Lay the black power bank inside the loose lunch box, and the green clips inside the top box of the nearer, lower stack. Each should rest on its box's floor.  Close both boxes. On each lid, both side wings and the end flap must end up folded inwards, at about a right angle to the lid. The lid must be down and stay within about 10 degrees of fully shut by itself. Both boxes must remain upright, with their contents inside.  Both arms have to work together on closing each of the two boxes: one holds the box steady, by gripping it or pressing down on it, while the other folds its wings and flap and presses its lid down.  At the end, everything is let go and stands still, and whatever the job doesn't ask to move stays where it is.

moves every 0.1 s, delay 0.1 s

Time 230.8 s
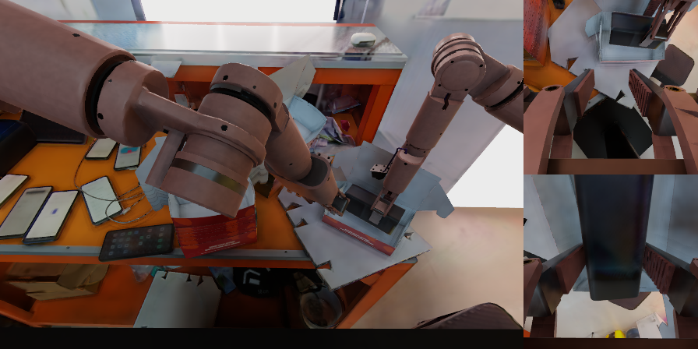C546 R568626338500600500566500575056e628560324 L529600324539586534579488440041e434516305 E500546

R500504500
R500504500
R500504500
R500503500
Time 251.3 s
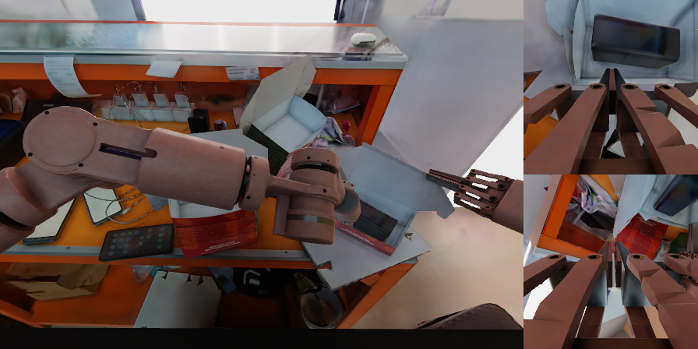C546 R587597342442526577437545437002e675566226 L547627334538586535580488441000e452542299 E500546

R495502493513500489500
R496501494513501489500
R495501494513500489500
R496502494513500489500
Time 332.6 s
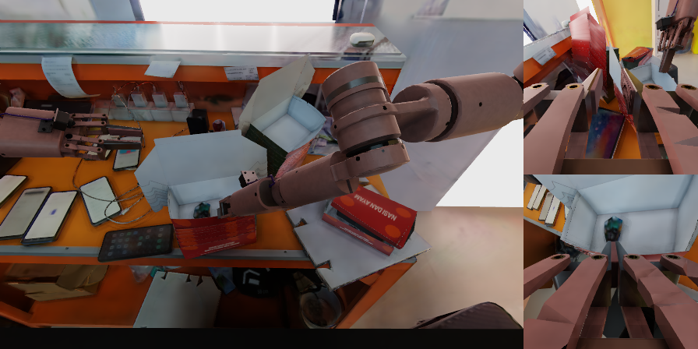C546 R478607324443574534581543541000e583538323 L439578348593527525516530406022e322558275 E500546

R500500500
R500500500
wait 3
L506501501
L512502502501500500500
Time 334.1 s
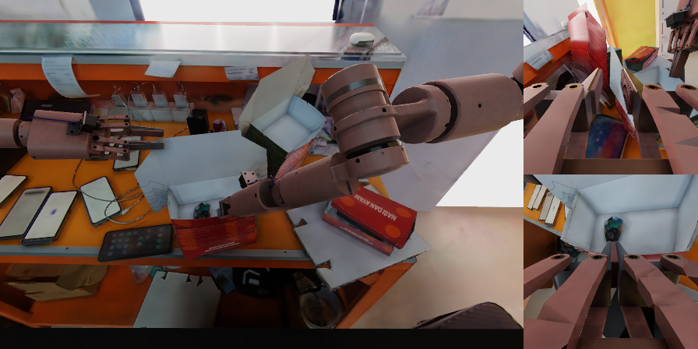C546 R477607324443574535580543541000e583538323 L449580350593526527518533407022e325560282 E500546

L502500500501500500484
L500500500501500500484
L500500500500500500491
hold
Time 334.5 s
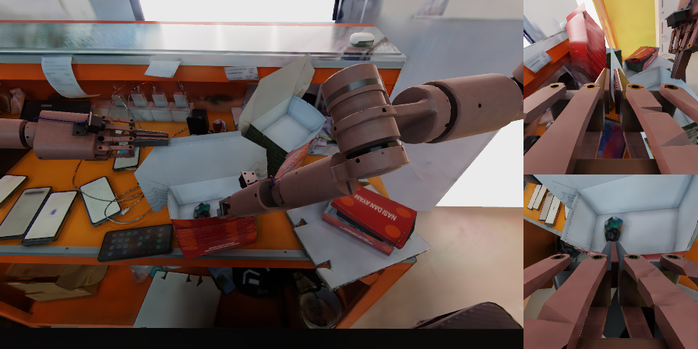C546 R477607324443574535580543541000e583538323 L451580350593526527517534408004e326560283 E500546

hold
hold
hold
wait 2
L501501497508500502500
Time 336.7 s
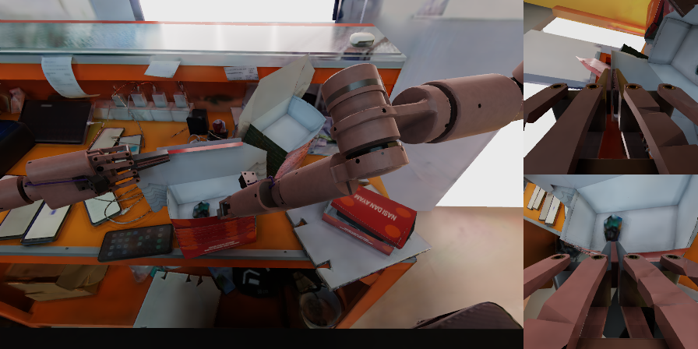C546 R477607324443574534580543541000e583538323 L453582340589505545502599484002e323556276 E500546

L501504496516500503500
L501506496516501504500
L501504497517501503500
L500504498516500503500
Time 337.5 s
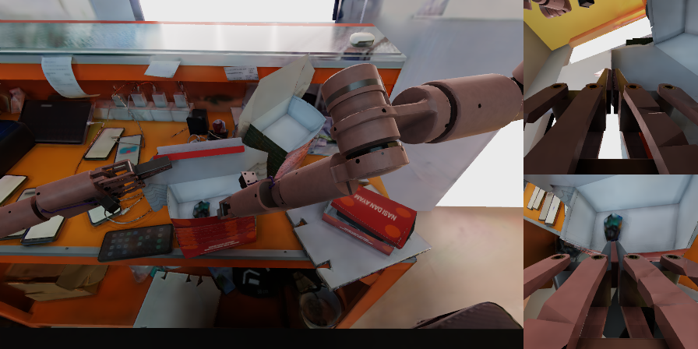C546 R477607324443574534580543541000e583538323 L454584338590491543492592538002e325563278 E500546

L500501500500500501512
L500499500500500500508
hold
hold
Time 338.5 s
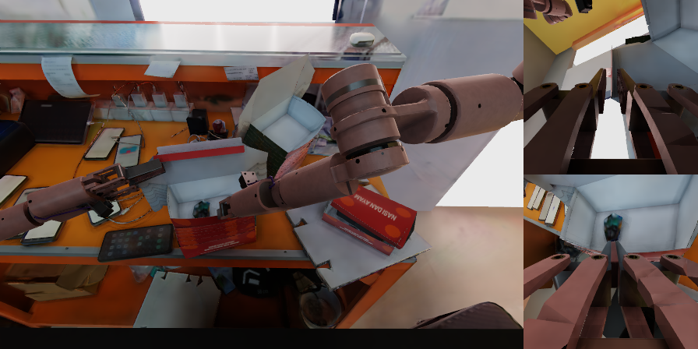C546 R477607324443574534580543541000e583538323 L450585336590489542491591541013e324561276 E500546

L488502495
L490502495
L492503496
L492503498495500498500
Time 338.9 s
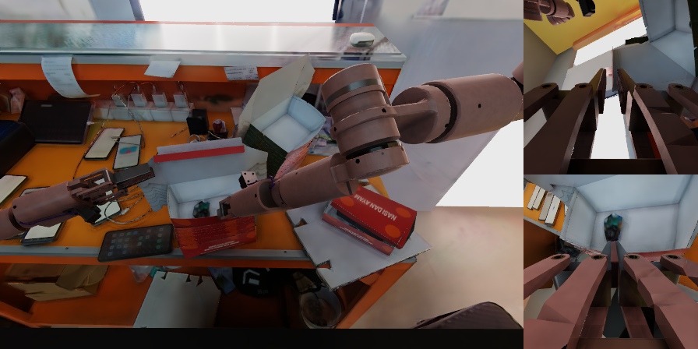C546 R477607324443574534580543541000e583538323 L445586333590489542492591541013e322557273 E500546

L491503500490499497500
L492502501490498497500
L494502502489498496500
L495502502488499496500
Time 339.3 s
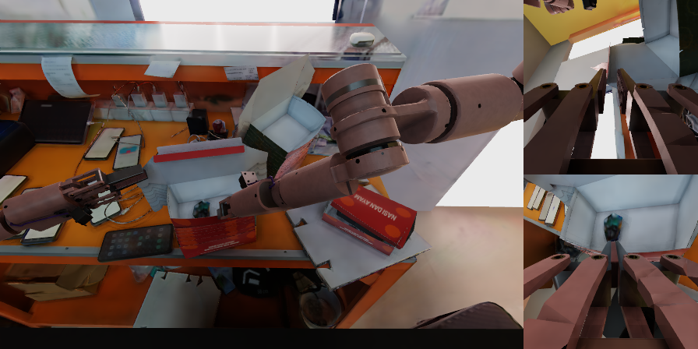C546 R477607324443574534580543541000e583538323 L441587334589491545495596528013e322554271 E500546

L496501502490499497500
L496502502490499497500
L496502502490499497500
L497501502492499497500
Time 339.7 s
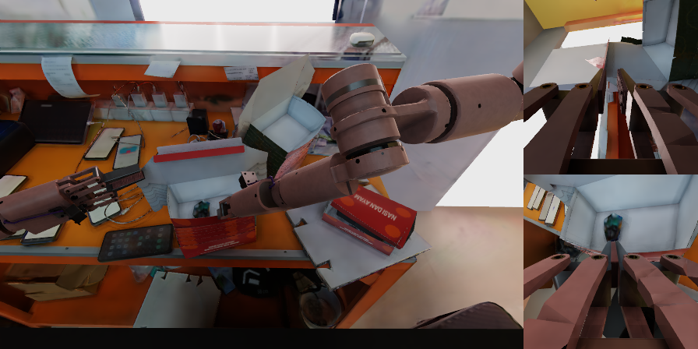C546 R477607324443574534580543541000e583538323 L439588335587494548500599511013e321552270 E500546

L497500501493499497500
L497501501494499498500
L498501502494499498500
L498500501494499498500
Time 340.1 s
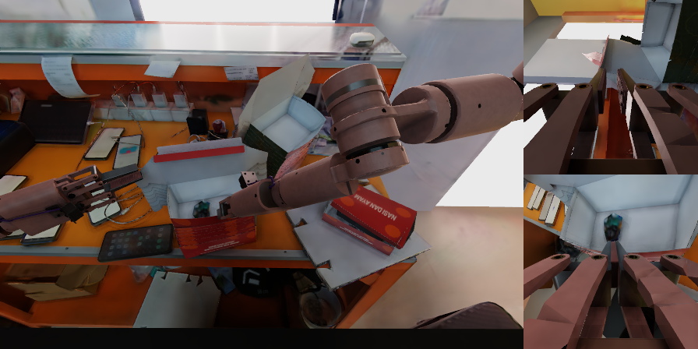C546 R477607324443574534580543541000e583538323 L438588335586496550504600500013e321550270 E500546

L498500501495500498500
L498501501495500498500
L498500501495499499500
L499500501
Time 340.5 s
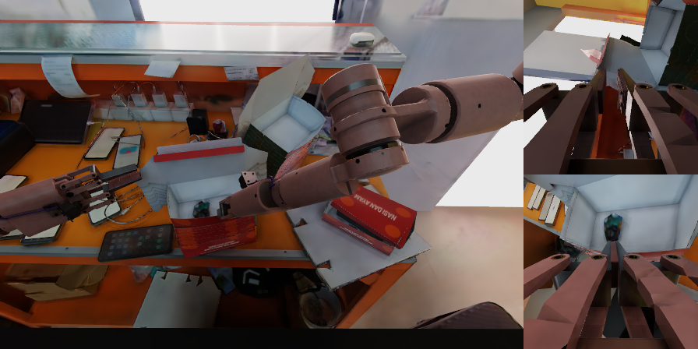C546 R477607324443574534580543541000e583538323 L437589336586498551507599491013e321549269 E500546

L499500501498500499496
L498500501496500498500
L498500501495499498500
L498500501495499498500
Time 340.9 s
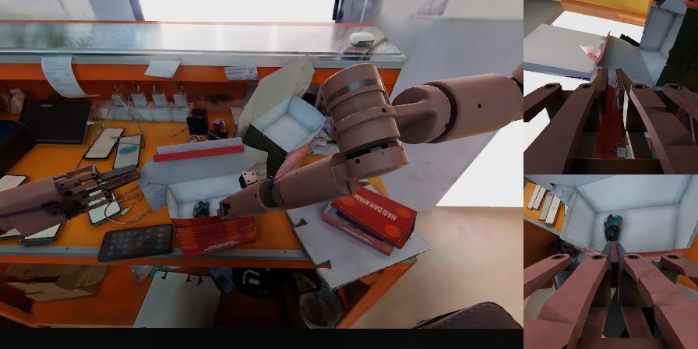C546 R477607324443574534580543541000e583538323 L437589336586500552509599486009e321548268 E500546

L498501501495500498500
L498501501495500499500
L498500501496499499500
hold
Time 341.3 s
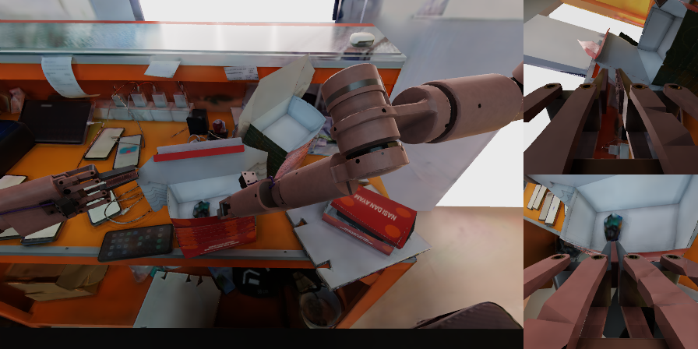C546 R477607324443574534580543541000e583538323 L436590337585502552511597478009e321546268 E500546

hold
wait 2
L497501502492499497500
L494502504485498494500
L494502504484498494500
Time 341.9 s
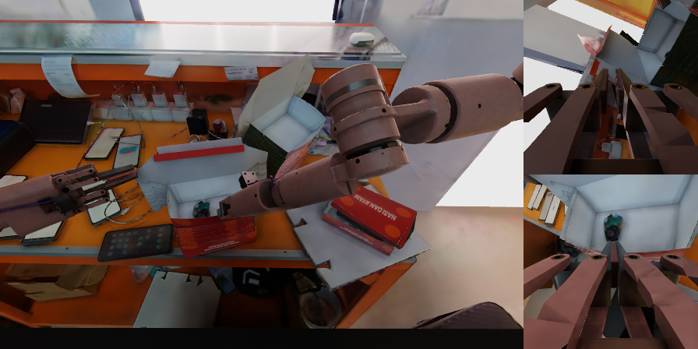C546 R477607324443574534580543541000e583538323 L435590337584503553516594469009e321545267 E500546

L494502503484498495500
L493501504484498495500
L493501504484498494500
L493502504484498494500
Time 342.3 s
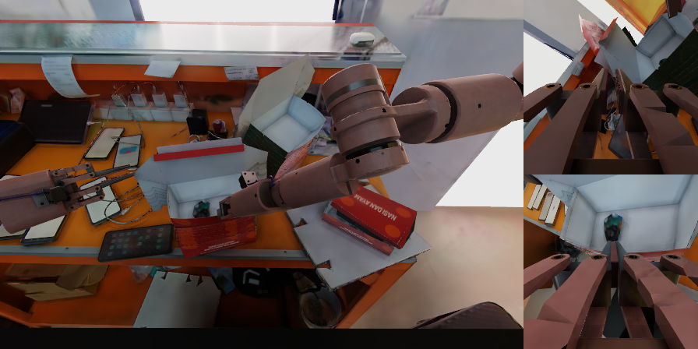C546 R477607324443574534580543541000e583538323 L432591339583510554526580446009e321541265 E500546

L493502504484498495500
L494502504484498495500
L494502503484498495500
L493502503484499495500
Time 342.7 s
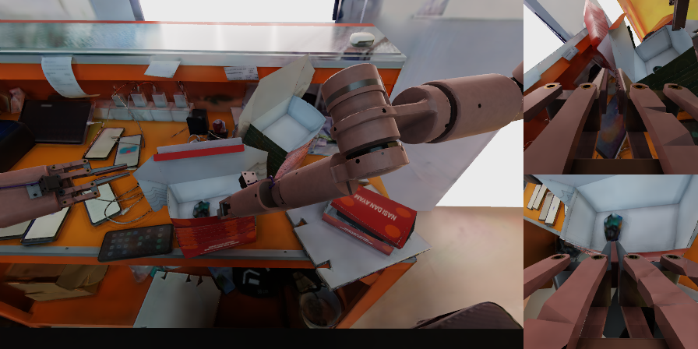C546 R477607324443574534580543541000e583538323 L429592340583516553534561428009e321537263 E500546

L493502504484499494500
L494502504484498495491
L495503504484498495491
L501504504484498494500
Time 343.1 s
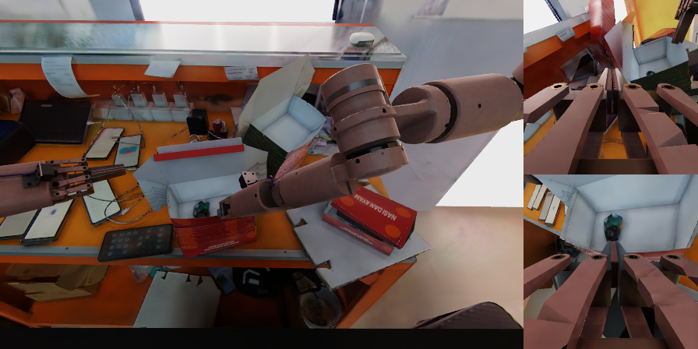C546 R477607324443574534580543541000e583538323 L427593341583523550541536416001e322535261 E500546

L507506504484498495500
L511505503487498496500
L512504502489499496500
L513505502489499495500
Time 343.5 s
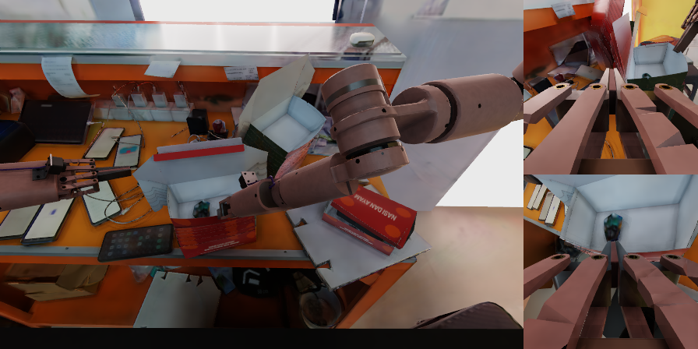C546 R477607324443574534580543541000e583538323 L429596343583528547545514412000e321537263 E500546

L507502502495499498500
L506501496497500499500
L508504492496500498500
L509505491495500498500
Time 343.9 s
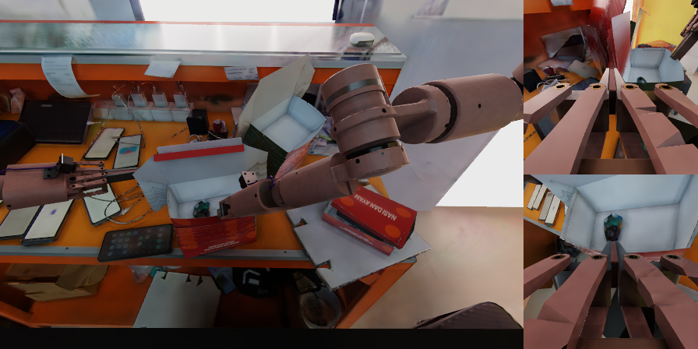C546 R477607324443574534580543541000e583538323 L432598343584530546547504412000e321541265 E500546

L506503494496500499500
L506501494
L508502491
L509503489
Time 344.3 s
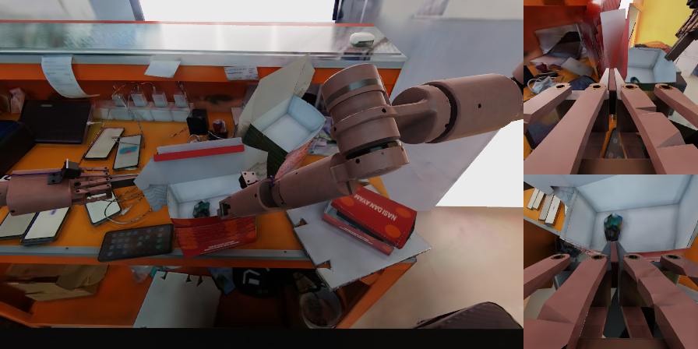C546 R477607324443574534580543541000e583538323 L435599340584531545547500412000e321543265 E500546

L509502489
L508501491
L510501494
L513501496
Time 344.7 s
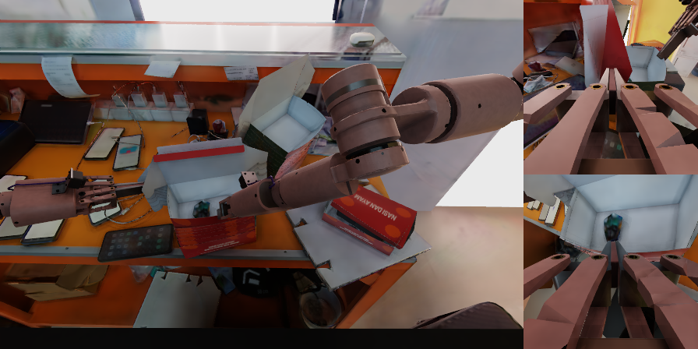C546 R477607324443574534580543541000e583538323 L439600336584531545547500412000e321544266 E500546

L514499496
L514498497
L512499498
L513497499
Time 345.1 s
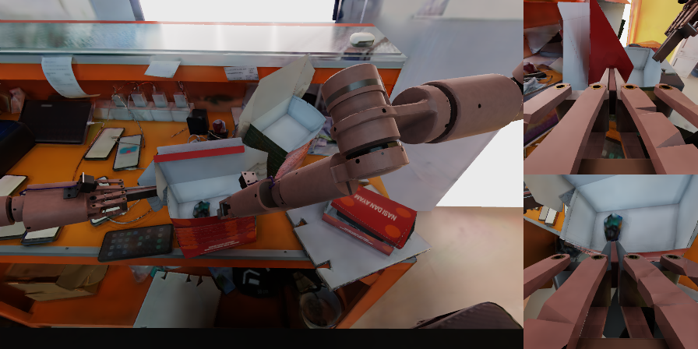C546 R477607324443574535580543541000e583538323 L445601334584530545547500412000e322547271 E500546

L514498498
L514498497
L510499497
L494484495500507504500
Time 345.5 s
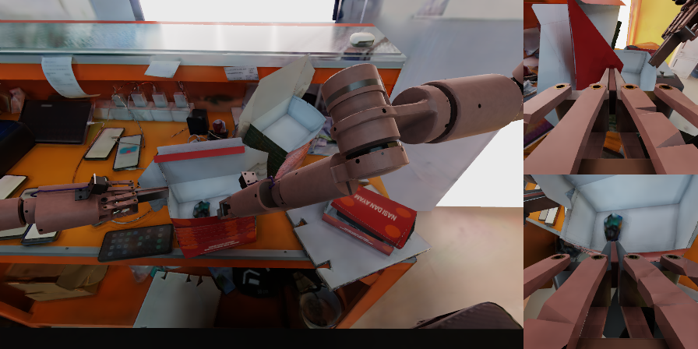C546 R478607324443574534580543541000e583538323 L450601333584530545547500412000e323547276 E500546

L480469491500514508500
L481458503501511510500
L486464502502512516500
L494465510502511521500
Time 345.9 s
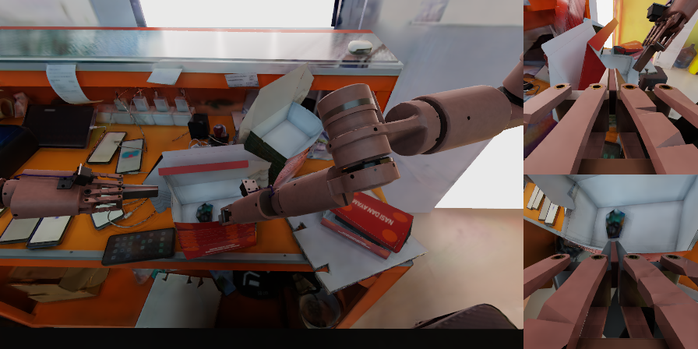C546 R481609323443575534580543541000e586538323 L449592328588539529531501405000e326541271 E500546

L505462520504507520500
R500502500 L519466517505505516500
L526473515504504516500
L522484510502502512500
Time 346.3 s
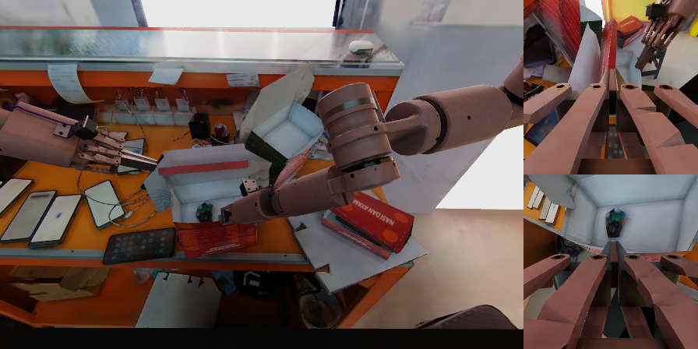C546 R481609323443575534580543541000e586538323 L453579335575562522520510403000e332538286 E500546

L517493505501500506500
L513498505501500505500
L513499505501500505500
L513498504501499505500
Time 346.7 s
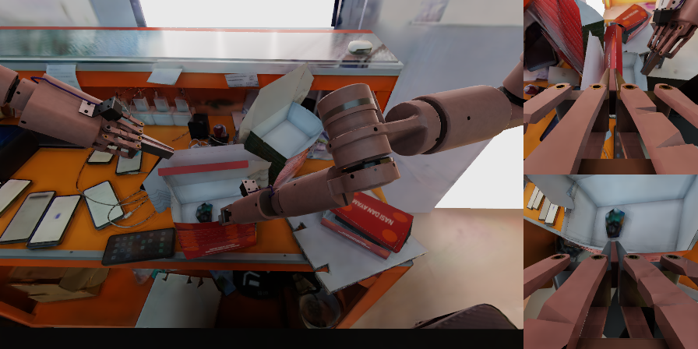C546 R481609323443574534580543541000e586538323 L460576338568570523518514403000e343531299 E500546

L513498504500499506500
L513498504500499505500
L513499504501499505500
L512499504501499505500
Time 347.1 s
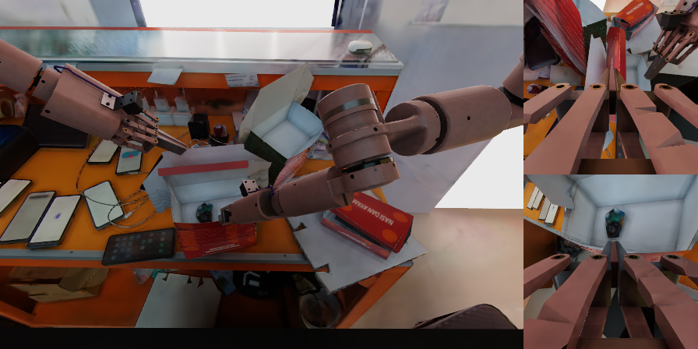C546 R481609323443574534580543541000e586538323 L465575340562575525519516403000e352525306 E500546

L513499504500499505500
L513499505500500505500
L513499504500500505500
L513499504500499505500
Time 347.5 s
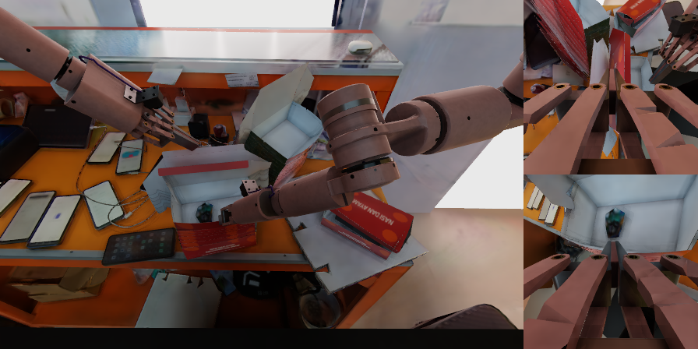C546 R481609323443574534580543541000e586538323 L470575342556579526519518404000e361519310 E500546

L513499505501499505500
L508500502501499503500
L507500502500499503500
L510500505500499505500
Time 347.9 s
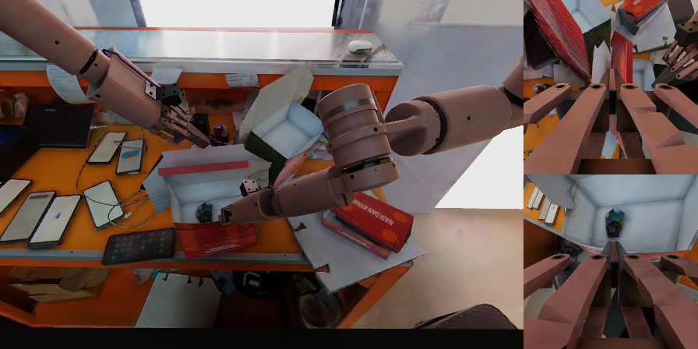C546 R481609323443574534580543541000e586538323 L475575344550582527520519404000e370515313 E500546

L513501505500499505500
L513501505500499505500
L512501505500499505500
L512501505500499505500
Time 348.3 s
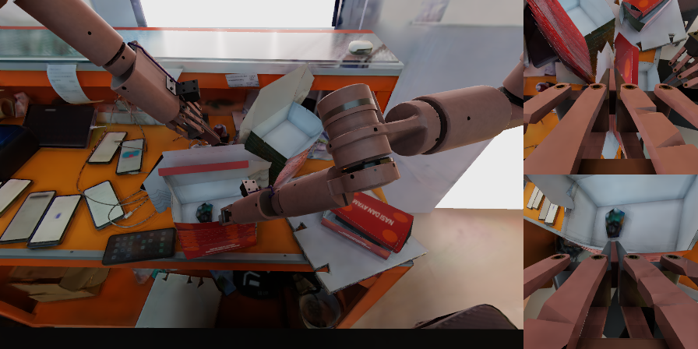C546 R481609323443575534580543541000e586538323 L480575346543586528521521404000e380511314 E500546

L513501505500499505500
L509500503500499503500
L508501503500499503500
L510502505499499504500
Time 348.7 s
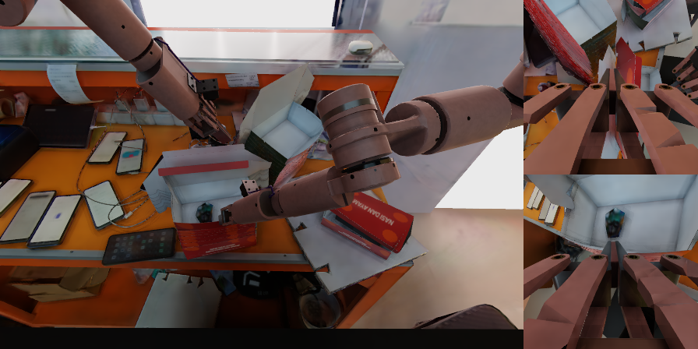C546 R481609323443575534580543541000e586538323 L484575348538588528521522405000e391508314 E500546

L512503505499499505500
L512502506500499505500
L512502506500499505500
L512502505500499505500
